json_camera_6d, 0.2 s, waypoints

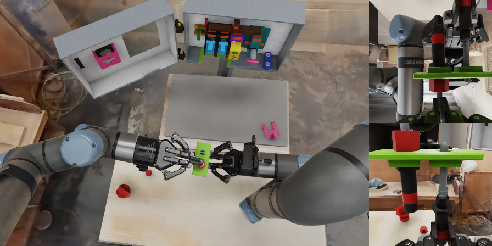R 61 119 833, -95 -3 30, 14 -93 34, 16. L 37 105 699, 97 21 9, 17 -93 33, 7. Camera 1769, -3 -35 -94
{"right": {"position": [0.061, 0.119, 0.833], "rotation": [-0.269, -0.361, -0.893, 0.139, -0.932, 0.335], "gripper": 0.016}, "left": {"position": [0.037, 0.105, 0.699], "rotation": [-0.151, 0.311, 0.938, 0.170, -0.927, 0.334], "gripper": 0.007}}

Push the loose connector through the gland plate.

{"right": {"position": [0.061, 0.119, 0.833], "rotation": [-0.269, -0.360, -0.893, 0.137, -0.932, 0.335], "gripper": 0.000}, "left": {"position": [0.037, 0.110, 0.713], "rotation": [-0.149, 0.313, 0.938, 0.170, -0.926, 0.336], "gripper": 0.000}}
